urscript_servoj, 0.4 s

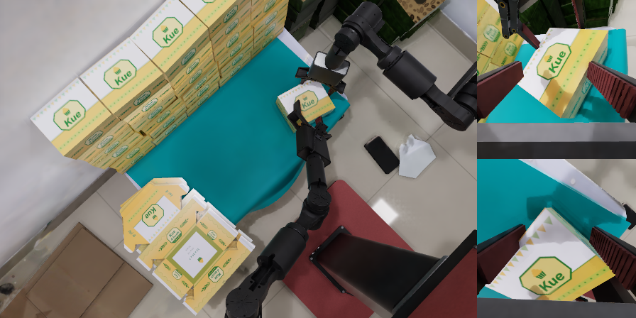R joints -72 94 111 -82 6 96 70, 475 -296 41, 0 0 -100, -90 -43 0, 86. L joints 35 107 -1 -43 9 33 -58, 439 -212 88, 52 -59 -62, -85 -28 -45, 86. Camera 378 154 1204, 9 -9 -99, -70 -72 0
servoj([-1.2589, 1.6468, 1.9335, -1.4327, 0.1125, 1.6798, 1.2191]) # right
rq_move(0) # right
servoj([0.6025, 1.8737, -0.0109, -0.7547, 0.1613, 0.5733, -1.0050]) # left
rq_move(0) # left

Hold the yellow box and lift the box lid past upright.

servoj([-1.2600, 1.6454, 1.9337, -1.4337, 0.1161, 1.6799, 1.2134]) # right
servoj([0.5588, 1.8843, 0.0566, -0.7105, 0.1169, 0.5451, -1.0548]) # left
